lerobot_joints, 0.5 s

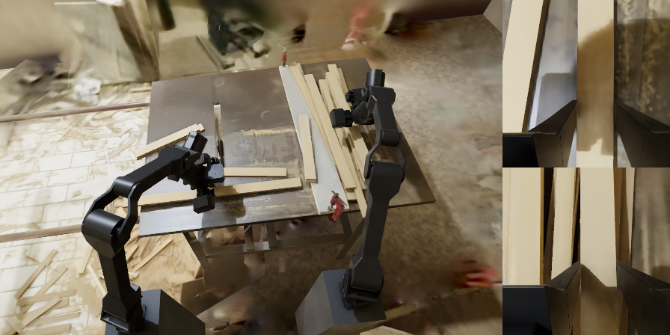R joints -16 139 126 -53 -8 -16, 553 -433 61, 43 2 -90, 3 -100 -1, 29. L joints -27 114 79 -43 16 60, 349 72 29, 7 -34 -94, -100 -5 -5, 29. Camera -139 -27 900, 54 -3 -84, -10 -99 -2
{"right_j1.pos": -16.1, "right_j2.pos": 139.1, "right_j3.pos": 125.8, "right_j4.pos": -52.7, "right_j5.pos": -7.7, "right_j6.pos": -15.8, "right_grip.pos": 34, "left_j1.pos": -26.7, "left_j2.pos": 113.6, "left_j3.pos": 79.3, "left_j4.pos": -42.7, "left_j5.pos": 16.3, "left_j6.pos": 59.5, "left_grip.pos": 34}

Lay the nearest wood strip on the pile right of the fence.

{"right_j1.pos": -16.0, "right_j2.pos": 138.9, "right_j3.pos": 121.5, "right_j4.pos": -48.4, "right_j5.pos": -7.7, "right_j6.pos": -15.8, "right_grip.pos": 23, "left_j1.pos": -26.4, "left_j2.pos": 116.1, "left_j3.pos": 79.6, "left_j4.pos": -40.5, "left_j5.pos": 16.5, "left_j6.pos": 59.8, "left_grip.pos": 23}
